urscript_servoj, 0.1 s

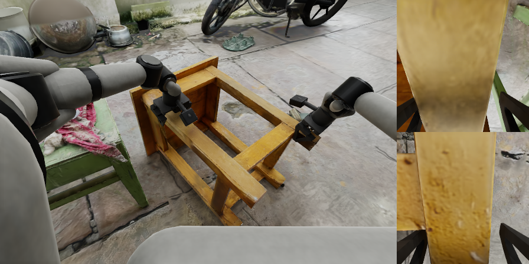R joints -26 51 -24 -100 5 63 -53, 546 -310 338, 20 18 -96, 65 -76 0, 75. L joints -60 32 -63 -75 -35 -13 -71, 585 157 375, 13 12 -98, -66 75 0, 76. Torso joints 120. Base. Camera 64 60 845, 69 0 -72, 0 -100 0
servoj([-0.4524, 0.8855, -0.4103, -1.7444, 0.0916, 1.0936, -0.9172]) # right
rq_move(43) # right
servoj([-1.0465, 0.5653, -1.1000, -1.3058, -0.6124, -0.2256, -1.2407]) # left
rq_move(39) # left
set_torso([0.120])
set_base([0.000, 0.000, 0.0000])

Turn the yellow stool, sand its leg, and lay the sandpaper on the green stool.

servoj([-0.4562, 0.8978, -0.4103, -1.7757, 0.1004, 1.1185, -0.9204]) # right
rq_move(9) # right
servoj([-1.0628, 0.5864, -1.0995, -1.3402, -0.5797, -0.2272, -1.2638]) # left
rq_move(9) # left
